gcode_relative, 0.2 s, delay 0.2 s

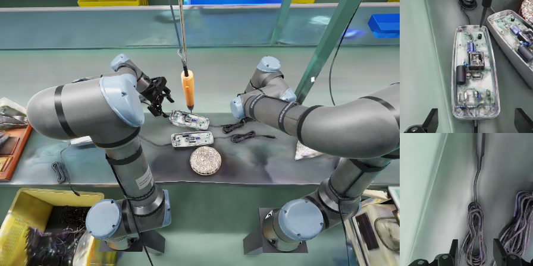R 473 -174 72, -8 23 -97, -94 -35 0, 44. L 518 153 75, -16 -55 -82, -96 28 0, 88. Camera -139 -12 983, 50 2 -86, 1 -100 -2

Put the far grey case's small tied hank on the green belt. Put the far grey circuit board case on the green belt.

T1 G91 G1 X-1.1 Y3.1 Z-12.1 A0.0 B0.0 C0.0 S43.9
T2 G91 G1 X-2.0 Y-8.9 Z-13.2
